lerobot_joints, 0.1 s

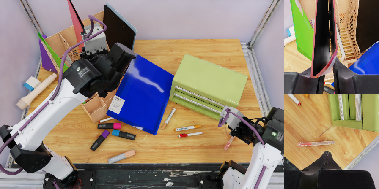R joints -34 41 44 -67 -35 -89, 174 -342 156, 61 28 -74, 75 -52 42, 0. L joints -48 86 106 -68 -67 -43, 315 181 385, 85 43 -30, 44 -90 -5, 12. Camera -167 7 972, 51 1 -86, 2 -100 -1
{"right_j1.pos": -33.8, "right_j2.pos": 41.3, "right_j3.pos": 43.8, "right_j4.pos": -67.1, "right_j5.pos": -35.1, "right_j6.pos": -88.7, "right_grip.pos": 0, "left_j1.pos": -48.0, "left_j2.pos": 86.4, "left_j3.pos": 106.1, "left_j4.pos": -68.4, "left_j5.pos": -67.2, "left_j6.pos": -43.4, "left_grip.pos": 13}

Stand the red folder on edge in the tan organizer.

{"right_j1.pos": -33.8, "right_j2.pos": 41.3, "right_j3.pos": 43.8, "right_j4.pos": -67.1, "right_j5.pos": -35.1, "right_j6.pos": -88.7, "right_grip.pos": 0, "left_j1.pos": -44.3, "left_j2.pos": 91.1, "left_j3.pos": 105.4, "left_j4.pos": -62.8, "left_j5.pos": -72.9, "left_j6.pos": -47.7, "left_grip.pos": 0}
